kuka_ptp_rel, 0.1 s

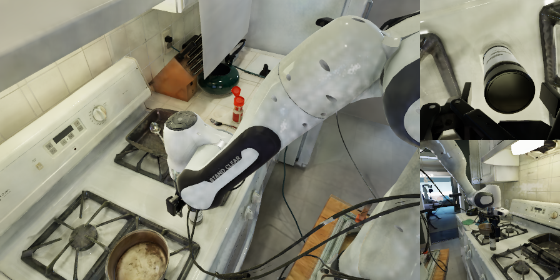R joints -3 5 13 -143 -3 148 18, 460 92 63, 0 0 -100, 7 100 0, 83. Camera 151 396 783, 43 -56 -71, -79 -61 0

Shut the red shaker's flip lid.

GRIP(83.3)
